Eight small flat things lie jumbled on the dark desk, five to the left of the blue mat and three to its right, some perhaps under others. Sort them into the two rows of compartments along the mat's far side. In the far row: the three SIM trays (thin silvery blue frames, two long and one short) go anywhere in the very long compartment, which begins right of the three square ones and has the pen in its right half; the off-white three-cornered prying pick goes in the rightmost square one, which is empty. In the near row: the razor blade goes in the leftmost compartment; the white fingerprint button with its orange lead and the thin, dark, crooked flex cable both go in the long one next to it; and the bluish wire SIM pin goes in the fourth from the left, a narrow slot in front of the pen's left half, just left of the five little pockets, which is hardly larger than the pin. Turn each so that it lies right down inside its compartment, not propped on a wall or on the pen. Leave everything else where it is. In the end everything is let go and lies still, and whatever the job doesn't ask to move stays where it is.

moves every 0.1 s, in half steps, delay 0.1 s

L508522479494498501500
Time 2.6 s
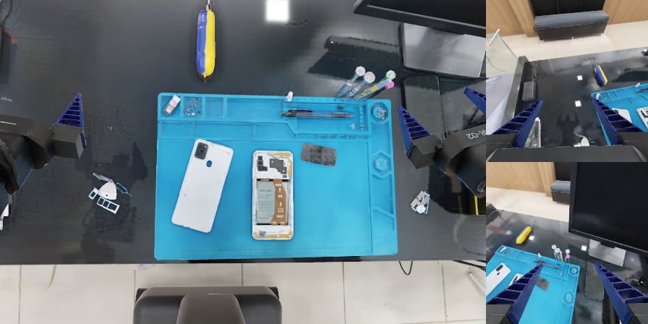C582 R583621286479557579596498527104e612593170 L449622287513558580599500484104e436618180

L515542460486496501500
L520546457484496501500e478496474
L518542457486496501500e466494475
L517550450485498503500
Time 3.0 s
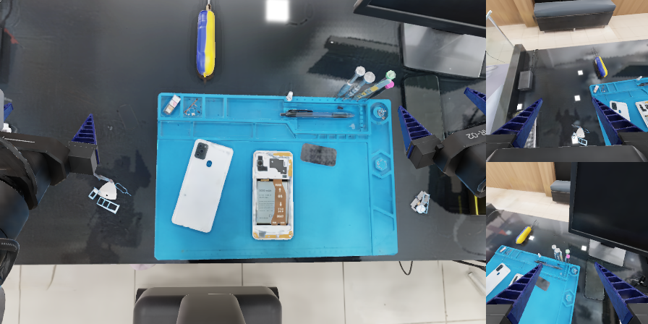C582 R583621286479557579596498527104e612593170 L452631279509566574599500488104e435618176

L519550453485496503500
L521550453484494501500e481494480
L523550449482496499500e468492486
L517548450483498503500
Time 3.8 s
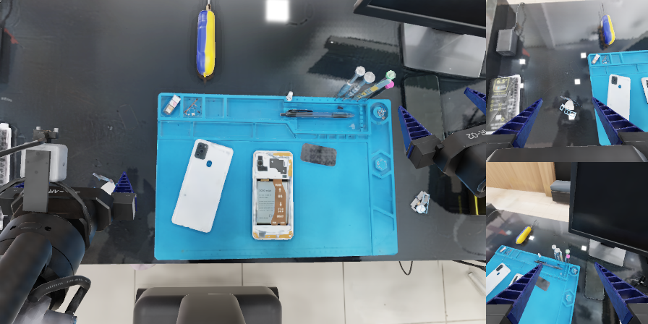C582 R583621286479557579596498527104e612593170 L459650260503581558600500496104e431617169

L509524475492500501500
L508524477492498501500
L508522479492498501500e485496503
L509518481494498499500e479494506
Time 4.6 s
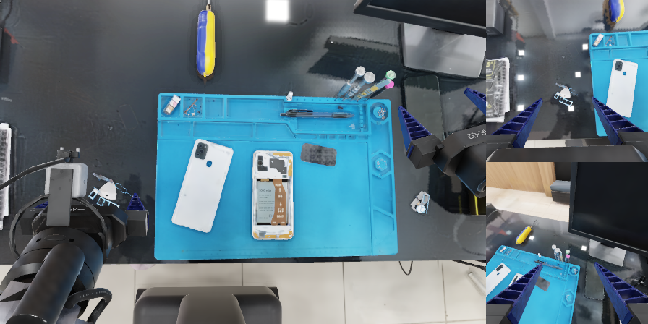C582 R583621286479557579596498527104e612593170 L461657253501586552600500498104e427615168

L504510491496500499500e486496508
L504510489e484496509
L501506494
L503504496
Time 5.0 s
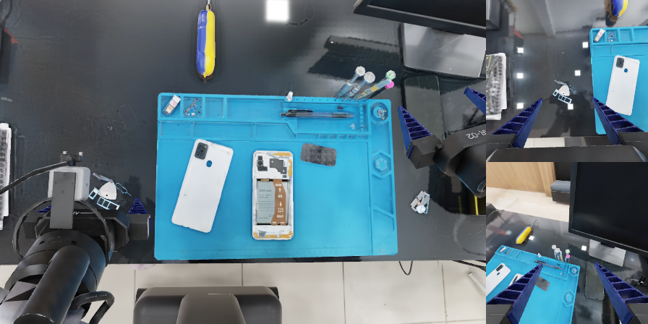C582 R583621286479557579596498527104e612593170 L462658252501587550600500498104e426615169

hold
hold
hold
R514520480492500499500 L494506499498510502460
R526538460485500495500 L488512500498520502460
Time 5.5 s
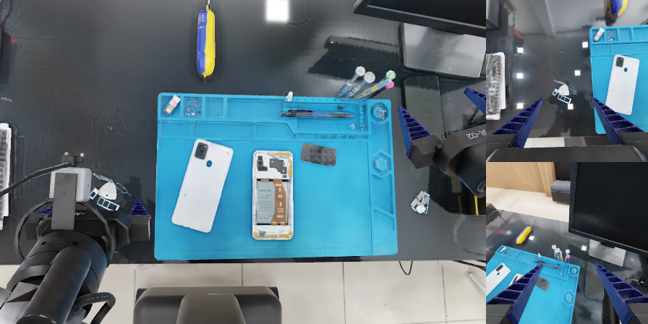C582 R584622285479559578596499527104e612592169 L462659251503587549600500494089e424614168

R530538461485502495500 L483508505502518500460
R528538460485502495500 L484510501500518500460
R533544455483502495500 L484512501500522500463
R532542457484502497500 L483510503500520502479
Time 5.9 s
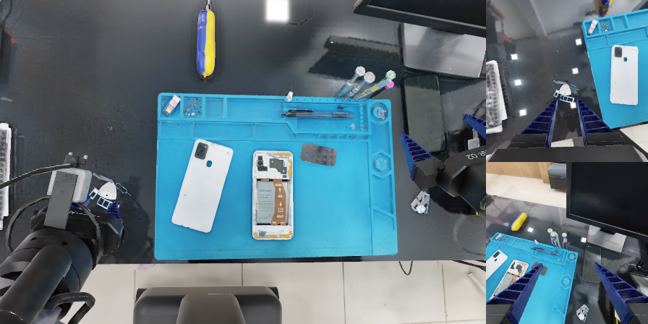C582 R589631276482569570596499526104e614589165 L460661252511587548598500478027e417611168

R532542457484502497500 L482510501500518502493
R533544453481502494500 L485508503502522500500
R531542455483502495500 L481510503500520500500
R530542457485500495500 L481510503500520502500
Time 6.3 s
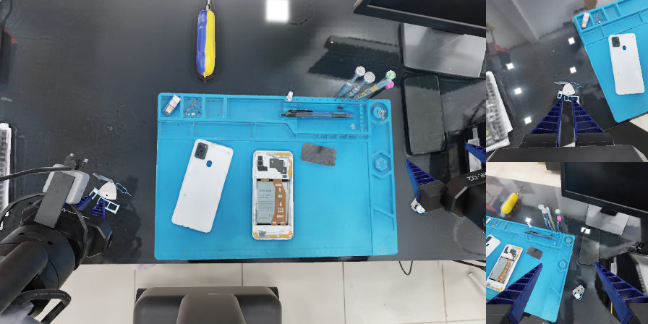C582 R595640267484577562597499526104e615587161 L457664252519587546593500463020e409606168

R533546451483502495500 L481512503500520502500
R531542455483502495500 L486510501500518500500
R529542454482500497500 L483510503502520500500
R529542454482500497500 L483510503500520500500
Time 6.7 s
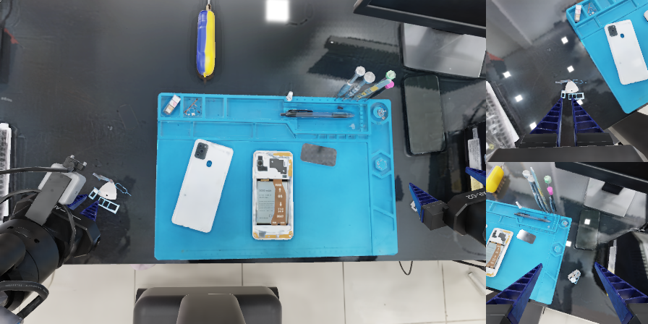C582 R601648257487584552597499525104e616585159 L455666252526587543586500448020e403602169

R528540458484502497500 L483510503500518502500
R517526473490502498500 L489504504502512502500
R515522476490500498500 L495500503
R514522478491500496500
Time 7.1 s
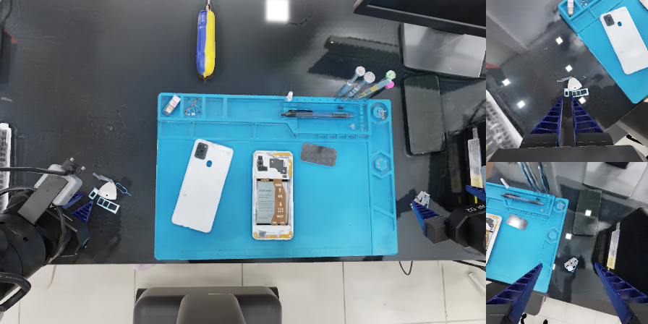C582 R606654251489589545597500525104e616583158 L452667252528587540581501441020e400599170

R514520480492502497500
R509514483494500499500
R509512483494500499500
R508512487
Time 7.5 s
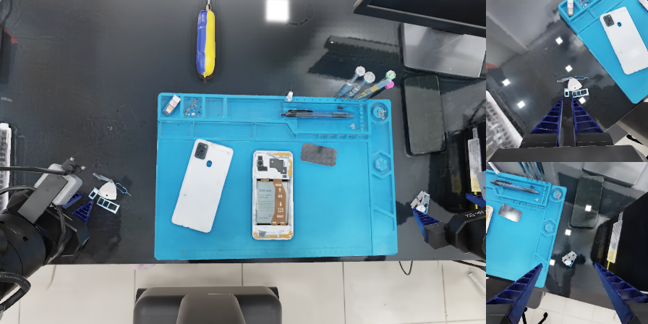C582 R608657248490591541597499524104e617583158 L452667252529587540581501441020e400599170

R506512489496500499500
R506510491
R506508491496500499500
R506508489
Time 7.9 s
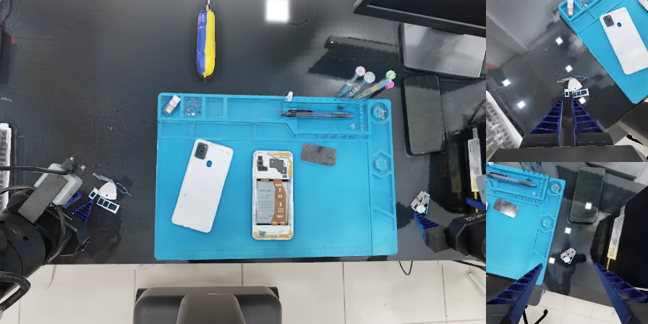C582 R609659246491591539597500524104e617583157 L452667252529587540581501441020e400599170

R503506492
R501504496
hold
hold
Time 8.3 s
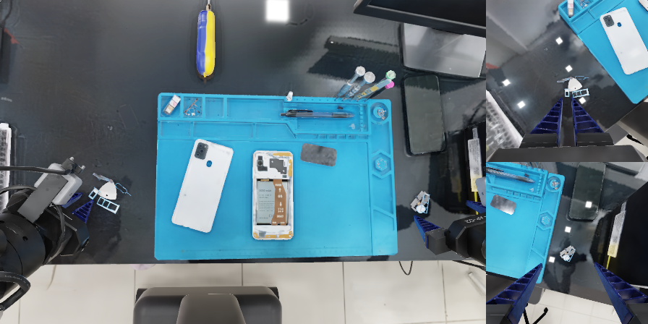C582 R609660245491592539597500524104e617582157 L452667252529587540581501441020e399599171

hold
L502508502493500493500
L504514503488502486500
L497510508496500491500
L497508506495500493500
L502510502494500489500
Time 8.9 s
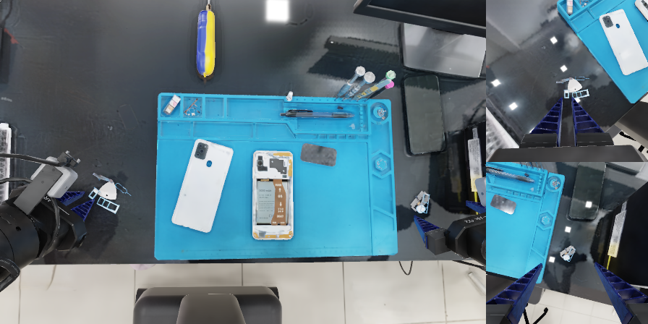C582 R609660245491592539597500524104e617582157 L453669252536587534580490440020e398598173

L499510508494500491500
L497508504495500495500
L497508504
L500510500
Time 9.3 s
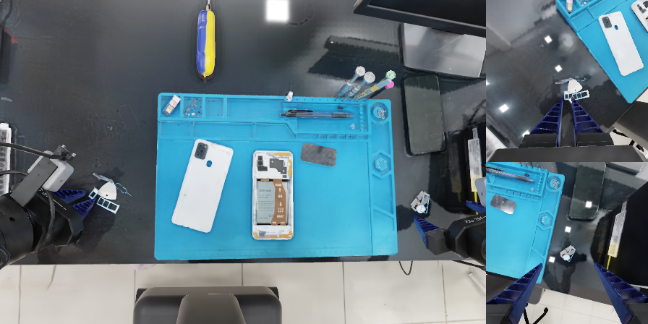C582 R609660245491592539597500524104e617582157 L452671253540586531579485441020e398598175

L504508499
L504504499
L505504497
L503504496
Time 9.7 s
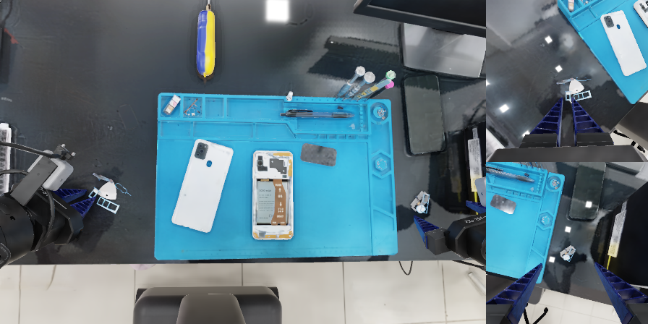C582 R609660245491592539597500524104e617582157 L453672254540586532579485441020e398598175

L503504496
L503504496
L503504496
L503504496
L503504494
L503504494
L501504494
L501504494
L501504494
L501504494
L501506494
L501506494
L501506494
L501506494
L501506494
L499506494
L499506494
L499506494
L499506494
L499506494
L499506494
L499506494
L499506494
L499506494
L499506494
L499506494498500500489
L499506494498500500489
L499506492498500500495
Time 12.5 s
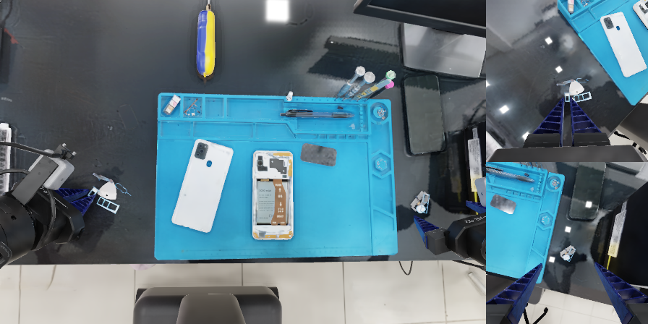C582 R609660245491592539597500524104e617582157 L453672254540586532579485441010e399598175

L501504494
L499504494
L499504494
L499498494
L499490494
L499476496
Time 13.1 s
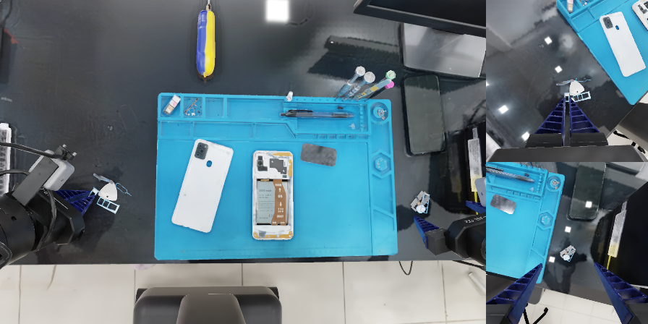C582 R609660245491592539597500524104e617582157 L453672253541586531579484441010e398598175

L499462504
L499472508
L499488506
L499494504
